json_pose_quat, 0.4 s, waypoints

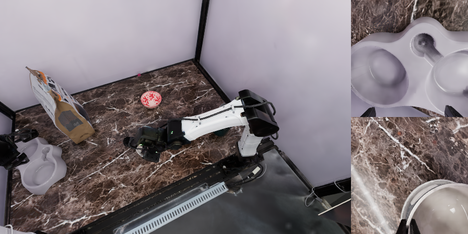R 189 -5 98, 33 44 -84, 84 -54 5, 7. L 382 457 116, 21 0 -98, -88 -43 -19, 79. Camera -107 -3 779, 50 -24 -83, -42 -91 1
{"right": {"position": [0.189, -0.005, 0.098], "rotation": [0.118, -0.837, -0.465, -0.262], "gripper": 0.007}, "left": {"position": [0.382, 0.457, 0.116], "rotation": [0.056, -0.841, 0.531, -0.087], "gripper": 0.079}}

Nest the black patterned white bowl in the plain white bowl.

{"right": {"position": [0.190, -0.003, 0.087], "rotation": [0.112, -0.838, -0.471, -0.253], "gripper": 0.000}, "left": {"rotation": [0.055, -0.841, 0.531, -0.087]}}
